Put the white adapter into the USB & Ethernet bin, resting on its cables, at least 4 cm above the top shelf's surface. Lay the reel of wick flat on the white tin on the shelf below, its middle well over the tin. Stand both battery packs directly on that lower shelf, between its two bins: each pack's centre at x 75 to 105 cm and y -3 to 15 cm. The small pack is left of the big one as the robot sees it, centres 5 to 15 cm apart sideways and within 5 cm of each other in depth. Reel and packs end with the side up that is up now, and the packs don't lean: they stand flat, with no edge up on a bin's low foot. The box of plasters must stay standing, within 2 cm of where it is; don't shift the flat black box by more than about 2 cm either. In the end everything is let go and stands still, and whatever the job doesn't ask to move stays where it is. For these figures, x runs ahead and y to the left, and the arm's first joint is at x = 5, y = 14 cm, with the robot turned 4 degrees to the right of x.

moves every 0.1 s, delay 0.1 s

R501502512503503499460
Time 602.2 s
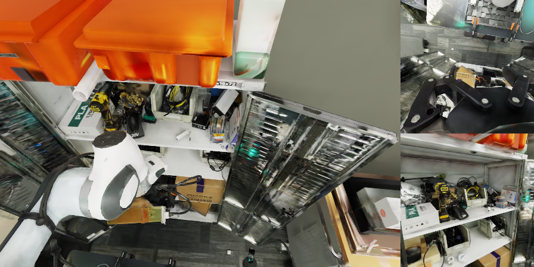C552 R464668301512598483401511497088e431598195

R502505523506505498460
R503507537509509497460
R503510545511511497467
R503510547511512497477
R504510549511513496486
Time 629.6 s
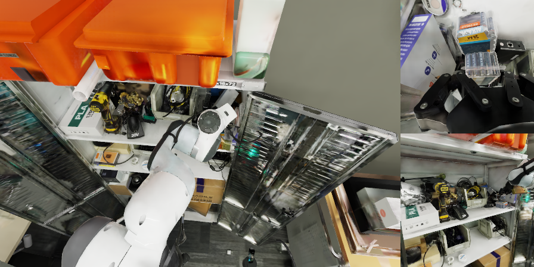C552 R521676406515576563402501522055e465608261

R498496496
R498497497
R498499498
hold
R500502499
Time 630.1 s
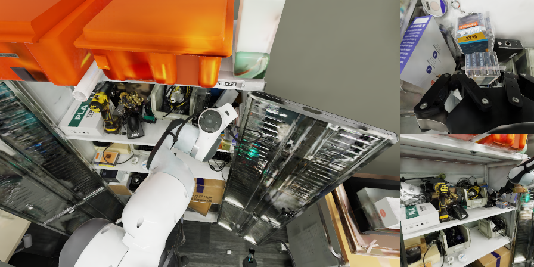C552 R521675405514577563403499523055e464607260

R501502499
hold
hold
hold
hold
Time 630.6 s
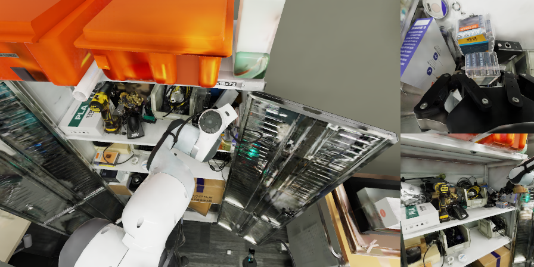C552 R521675405514577562402500522055e464607260

hold
R495499491500501500490
R490499480500502500490
R485498467500504500490
R481497458499506500490
R481497455498507499490
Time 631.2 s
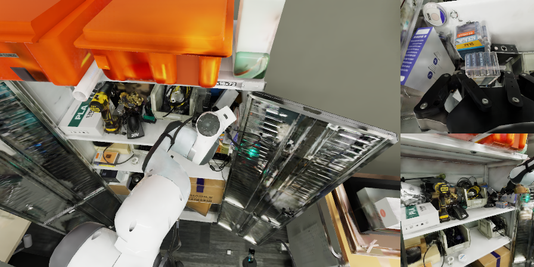C552 R518675399514578561403499524055e460604256

R479498452497508500490
R478499451496510501490
R478500450496512501490
R484500461497510501490
R483504462496510501490
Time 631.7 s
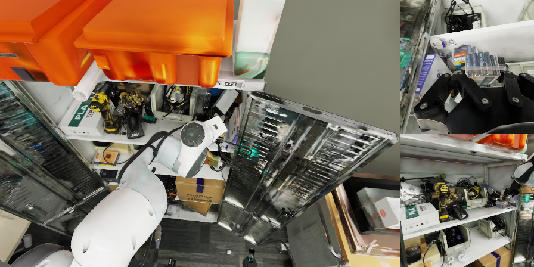C552 R509676383518581556405500531055e449597246

R481508463495511502490
R477512461493512502490
R481508470494509502490
R478512474494509502490
R476517477494509502490
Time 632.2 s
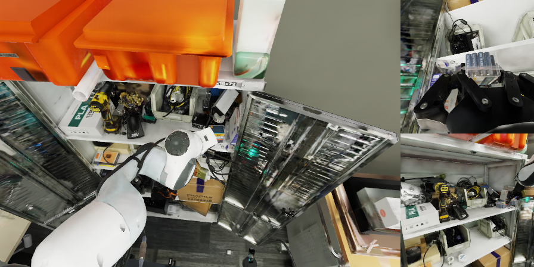C552 R502680371520585549408499540055e440594240

R472524477493510502490
R478518484495508501490
R479520489495508501490
R479524493495508501490
R476530495495508502490
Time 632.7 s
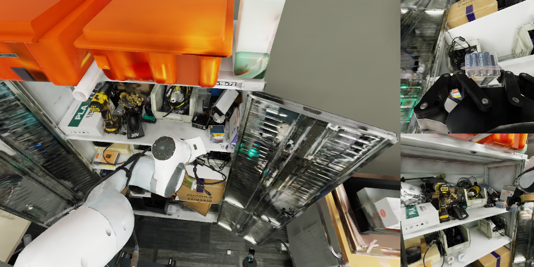C552 R493690365521589541412499547055e437594238

R483523498496507501490
R484526502497506501490
R485529507497506501490
R482535510497506502490
R486528511498505502490
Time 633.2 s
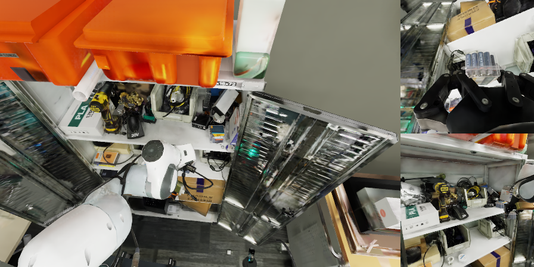C552 R484701362522592533415501552055e438594240

R486530514500504502490
R485531516501504501490
R481535518502504500490
R484528517502503501490
R482530520504503501490
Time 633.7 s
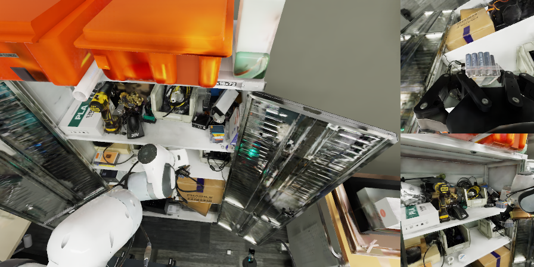C552 R478714363522593529417502555055e444596246

R481531523505503500490
R478535526505503499490
R483528525505502501490
R484530528506502500490
R485532531507502499490
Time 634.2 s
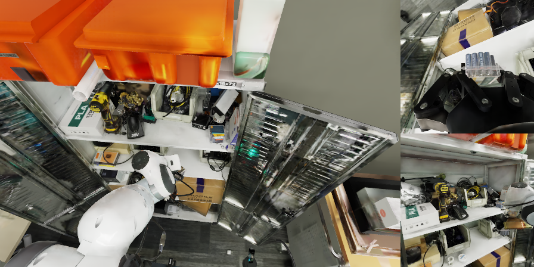C552 R471725366524592531418503557055e451600254

R483537534508502498490
R485531530507501500490
R485532533507501499490
R486533536509501498490
R485537540510501497490
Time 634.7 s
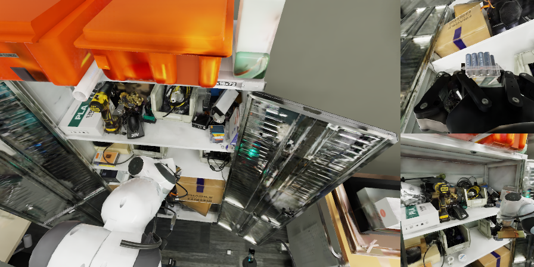C552 R466736372528589536418502557055e455606264

R488531534508501498490
R490533536508501497490
R491534539508501495490
R490537543510501494490
R491531537508501496490
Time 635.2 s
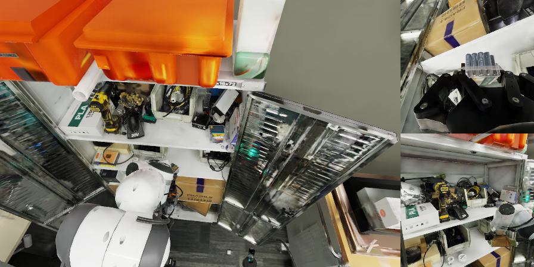C552 R462747380532584543418502558055e457614274

R492532540508501497490
R494533542508501496490
R494534544509501496490
R494538545508500496490
R494539544506500497490
